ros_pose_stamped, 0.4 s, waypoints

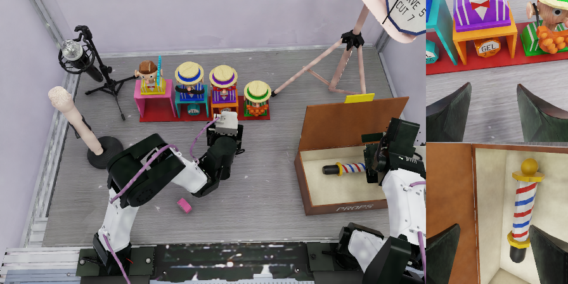R 252 -392 109, 52 -35 -78, -85 -11 -52, 77. L 378 0 71, 98 -13 -16, -13 -99 -3, 50. Camera -167 13 957, 49 3 -87, -2 -100 -4
right_pose: {position: {x: 0.2523, y: -0.3920, z: 0.1087}, orientation: {x: -0.667, y: 0.666, z: -0.328, w: 0.066}}
right_gripper: {position: 0.0770}
left_pose: {position: {x: 0.3775, y: -0.0002, z: 0.0712}, orientation: {x: 0.758, y: -0.060, z: 0.649, w: 0.032}}
left_gripper: {position: 0.0497}

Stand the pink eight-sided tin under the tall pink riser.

right_pose: {position: {x: 0.2525, y: -0.3921, z: 0.1090}, orientation: {x: -0.667, y: 0.665, z: -0.328, w: 0.065}}
right_gripper: {position: 0.0776}
left_pose: {position: {x: 0.2528, y: 0.0605, z: 0.0830}, orientation: {x: 0.824, y: -0.240, z: 0.504, w: 0.096}}
left_gripper: {position: 0.0495}
